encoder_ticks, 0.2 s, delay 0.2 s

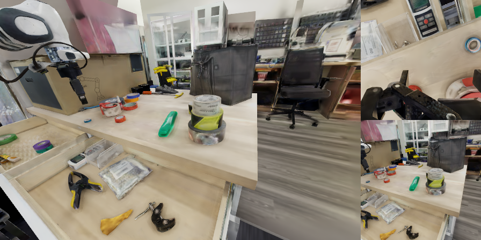R joints 16 10 -11 -119 1 131 27, 579 46 123, 1 -2 -100, 40 92 -1, 88. Camera 269 -600 281, 79 42 -44, 43 -90 -7
2227,2165,1921,696,2062,3538,2350,88

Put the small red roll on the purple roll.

2126,2368,1915,939,2130,3480,2207,88
